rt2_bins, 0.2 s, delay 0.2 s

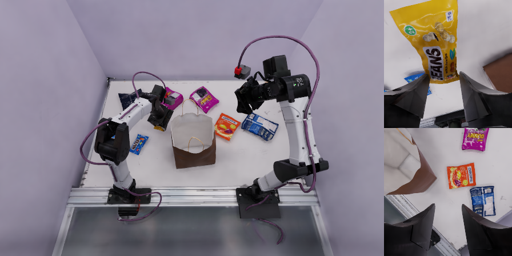R 285 -191 359, 42 49 -76, 75 -66 -1, 49. L 345 174 94, 21 -14 -97, -46 -89 3, 55. Camera -163 14 969, 49 -1 -87, -1 -100 1

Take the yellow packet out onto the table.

0 128 128 128 128 128 128 115 128 128 109 128 128 129 113
